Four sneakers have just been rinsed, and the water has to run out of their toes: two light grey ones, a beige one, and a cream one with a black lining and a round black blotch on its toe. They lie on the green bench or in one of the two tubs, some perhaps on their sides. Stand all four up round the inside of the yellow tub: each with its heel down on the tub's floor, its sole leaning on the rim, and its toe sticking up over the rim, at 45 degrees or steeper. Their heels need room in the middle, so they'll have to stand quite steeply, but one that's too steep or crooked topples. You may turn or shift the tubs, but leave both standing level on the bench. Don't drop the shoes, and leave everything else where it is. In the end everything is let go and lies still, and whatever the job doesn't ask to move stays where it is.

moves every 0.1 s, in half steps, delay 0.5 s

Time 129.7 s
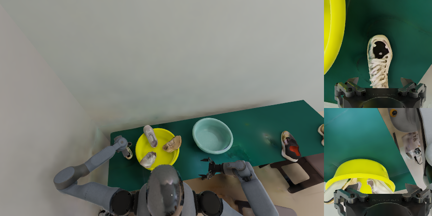C551 R561766317428567520469496405103e626707213 L407805370482594528414499448096e364708283

L494528508
L489558517500500502500
L485558513
L485548511
L487542515
L487538511e507494524
L489530511e507490522
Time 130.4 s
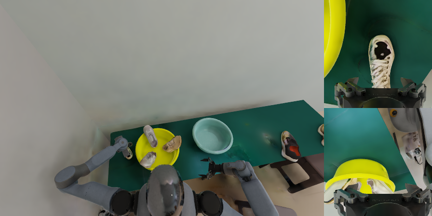C551 R561766317428567520469496405103e626707213 L407808371482594529414499449096e364708285

L489522511
L491518511
L492516506
L492514506
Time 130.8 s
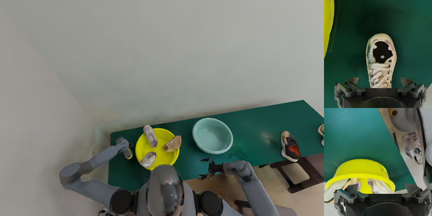C551 R561766317428567520469496405103e626707213 L405819373482594528414498449096e366710289

L494512504
L494510504
L494510504e505490514
L494510506e505488514
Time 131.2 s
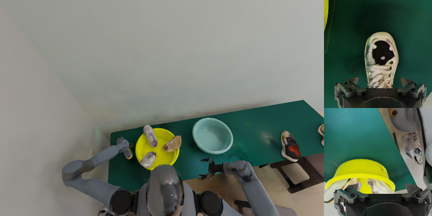C551 R561766317428567520469496405103e626707213 L404823375482594528414498449096e367710292

L492504506
L496500506
L496498504
L498498502
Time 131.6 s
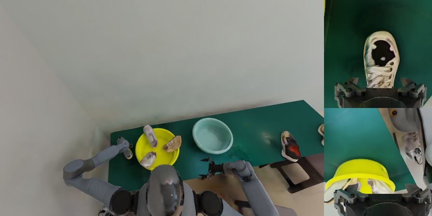C551 R561766317428567520469496405103e626707213 L404826375482594528414498449096e368710294

L498498502
L496498502
hold
hold
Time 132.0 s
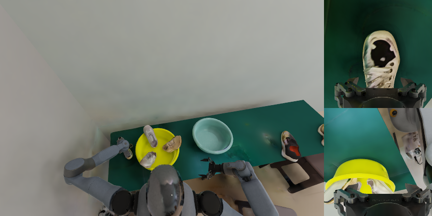C551 R561766317428567520469496405103e626707213 L403827376481594528414498449096e368709295

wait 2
L500500500500498500460
L500500500500498500460
L500500500500500500460
L500500500500500500460
L502500502500500500460
L502500502500500500460
L500500500500500500460
hold
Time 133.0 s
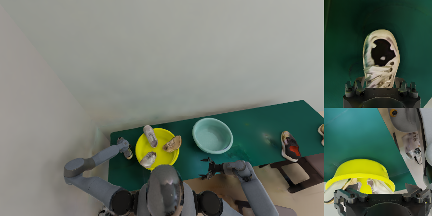C551 R561766317428567520469496405103e626707213 L403827376481594528415498448064e368709295

hold
hold
hold
L500478500
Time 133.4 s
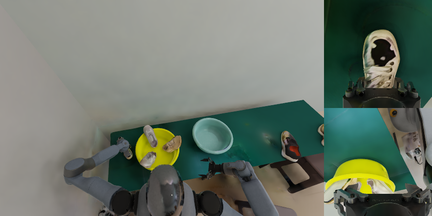C551 R561766317428567520469496405103e626707213 L403827376481594528415498448059e368709295

L500454500
L506416494498500496490
L511392487493498490490
L523386483495496486490
L533390478497494486490
L551400477499492486490
L563404483503490486490
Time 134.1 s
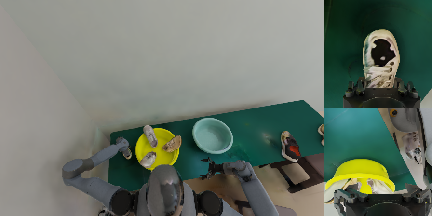C551 R561766317428567520469496405103e626707213 L402822374481595526415497448059e367707292

L575410484505488484490
L581416486505488482490
L587422485503490482490
L589428487503492482490e507468512
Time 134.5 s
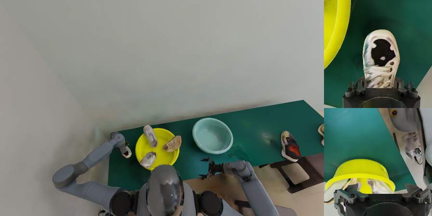C551 R561766317428567520469496405103e626707213 L407800369489597520417502444059e364703284

L581442488499498482490e509464518
L565456488495502486490
L559462489493500486490
L536474496496500492490
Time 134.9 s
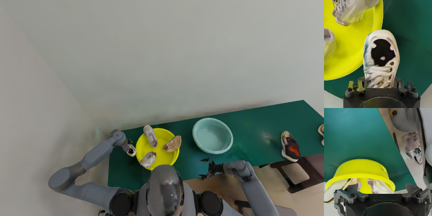C551 R561766317428567520469496405103e626707213 L422784365499598520424513436059e364701282

L538476496492504492490
L555474487485506489490
L557470489487506487490e520462533
L557476487481508487490e524458537
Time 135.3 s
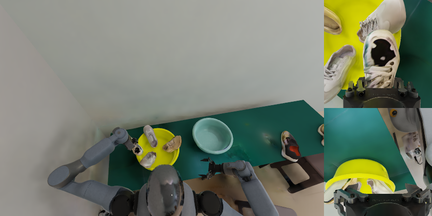C551 R561766317428567520469496405103e626707213 L439773361511598517428520434059e366696286

L559478485477510487490
L544484492483506491490
L545488488483508491490
L561486479475512487490e539464548
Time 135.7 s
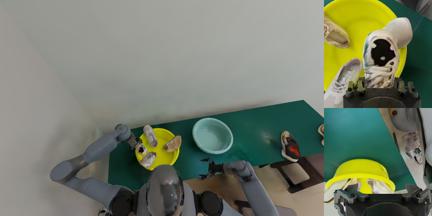C551 R561766317428567520469496405103e626707213 L449769358519598508427520434059e368692292

L545488488481508491490e534460536
L538492494486506493490
L557490481477508489490
L547494483482508493490
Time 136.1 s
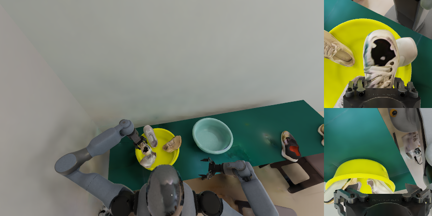C551 R561766317428567520469496405103e626707213 L460765355527596493425516436059e373686300

L547496487484506493490e538476536
L561494479479506489490e546474540
L555496479481506491490
L553500481483504491490
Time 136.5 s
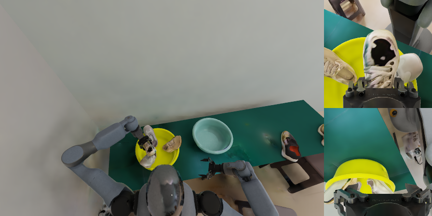C551 R561766317428567520469496405103e626707213 L471763350533591476422513439059e380681308

L561502475483504491490
L569500472483506491490e548492537
L541498486492504494490e535480520
L535506488496500496490
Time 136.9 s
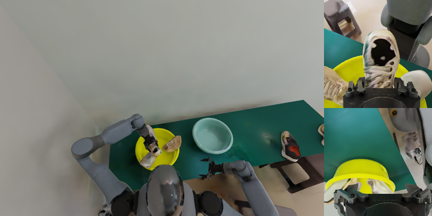C551 R561766317428567520469496405103e626707213 L483762346537584461419509442059e389678317

L545506484494498494490
L549508475494502496490
L541506480496502496490e529492516
L531502484e523488511
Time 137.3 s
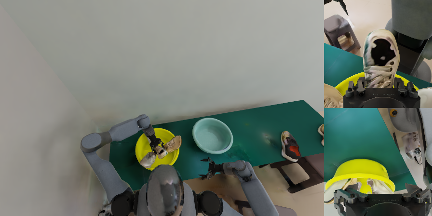C551 R561766317428567520469496405103e626707213 L495763341540577450418507444059e397679325

L513510489
L510514493
L508516494
L506514494
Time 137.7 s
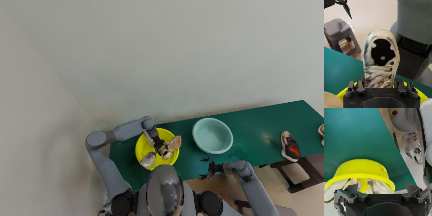C551 R561766317428567520469496405103e626707213 L503765338542574448418507443059e401678328

L506510494
L506508494e512492503
L506508494e512492503
L506508496
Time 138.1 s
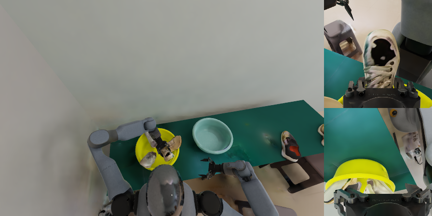C551 R561766317428567520469496405103e626707213 L506767337543574448418508443059e404678330

L506504496
L504502496
hold
hold
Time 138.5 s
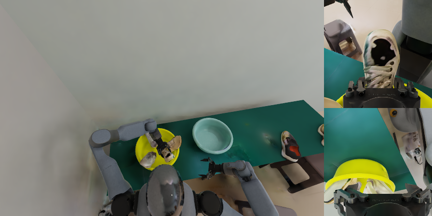C551 R561766317428567520469496405103e626707213 L507770336543574448418507443059e406678331

hold
hold
L500528498496500498490
L498558498
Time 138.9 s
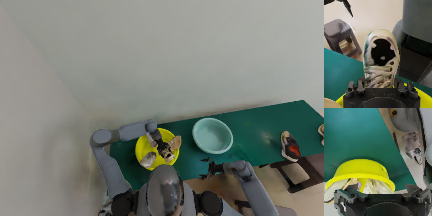C551 R561766317428567520469496405103e626707213 L508771336543574448418507443059e407678331

L496562500496500500490
L500552500
L500548504
L498544500
L500536502
L500520502
L500516502
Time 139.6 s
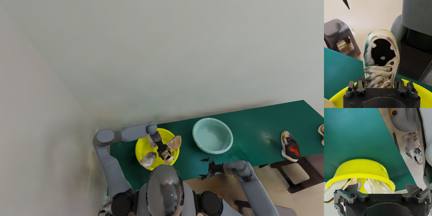C551 R561766317428567520469496405103e626707213 L508781335543572446418507444059e408683334

L502516502
L500518500
L500514500
L500512502
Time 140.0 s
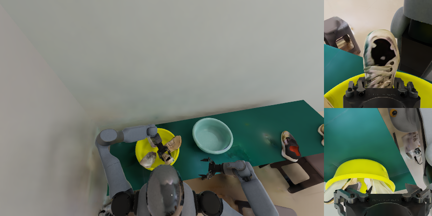C551 R561766317428567520469496405103e626707213 L507789335543572446418507444059e410688336

L500508502
L500508502
L500510502
L498512502
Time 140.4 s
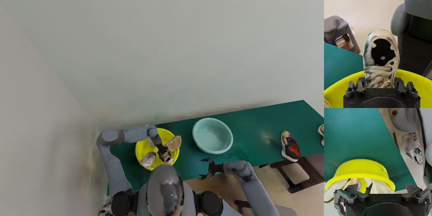C551 R561766317428567520469496405103e626707213 L508793335543572446418507444059e410690337

L498506502
hold
hold
hold
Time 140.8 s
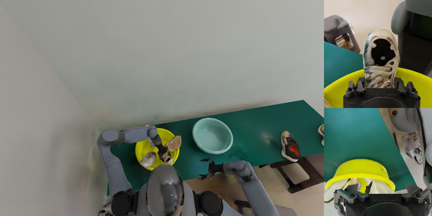C551 R561766317428567520469496405103e626707213 L508795335543572446418507444059e411691337

L502500500500500500530
L502500500500500500530
L500500500500500500526
L500500500500500500509
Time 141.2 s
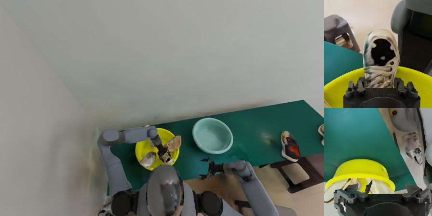C551 R561766317428567520469496405103e626707213 L507796335543572446418507444059e411691337

hold
hold
hold
hold
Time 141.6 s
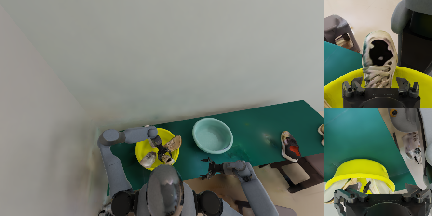C551 R561766317428567520469496405103e626707213 L508796335543572445418507444082e411691337

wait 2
L487486515498498500500
L475472527498496502500
L465450548
L459434556
L457428564
L455428562
